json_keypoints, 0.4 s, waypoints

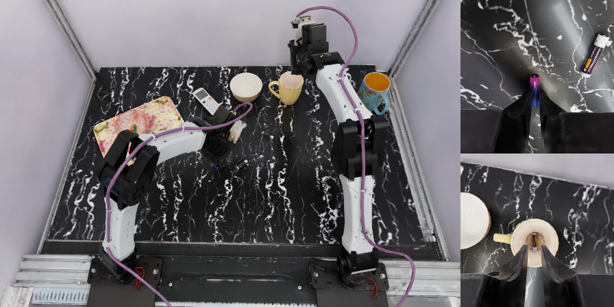R 613 -188 180, 79 15 -59, 19 -98 0, 16. L 343 56 16, 28 -19 -94, -57 -82 0, 9. Camera -160 -26 952, 50 5 -87, 3 -100 -4
{"right": {"points": [518.3, -206.2, 251.0, 610.0, -170.4, 180.1, 616.9, -205.8, 180.3]}, "left": {"points": [309.5, 79.3, 129.1, 335.0, 44.2, 16.3, 351.8, 68.2, 16.4]}}

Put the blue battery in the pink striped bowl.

{"right": {"points": [518.3, -206.2, 251.0, 610.1, -170.5, 180.1, 616.8, -205.6, 180.3]}, "left": {"points": [325.0, 121.9, 212.6, 355.7, 94.7, 99.3, 365.3, 112.2, 99.5]}}
